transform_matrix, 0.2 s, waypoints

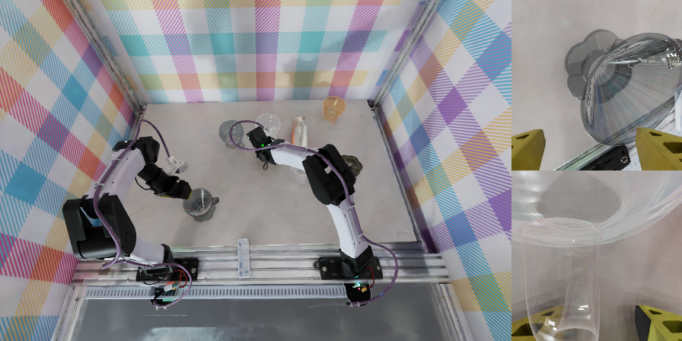R 479 -53 14, 65 -11 -75, -10 -99 6, 45. L 223 266 109, -12 -37 -92, -27 -88 39, 59. Camera -108 1 854, 50 1 -87, -1 -100 -1
right matrix: 0.755 -0.101 0.648 0.479 -0.039 -0.993 -0.109 -0.053 0.654 0.057 -0.754 0.014; gripper: 0.045
left matrix: 0.956 -0.266 -0.120 0.223 -0.292 -0.881 -0.372 0.266 -0.007 0.391 -0.920 0.109; gripper: 0.059

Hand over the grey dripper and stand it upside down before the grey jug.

right matrix: 0.724 -0.105 0.682 0.461 -0.053 -0.994 -0.096 -0.048 0.688 0.034 -0.725 0.056; gripper: 0.046
left matrix: 0.961 -0.258 -0.098 0.221 -0.275 -0.885 -0.376 0.250 0.011 0.388 -0.922 0.070; gripper: 0.058
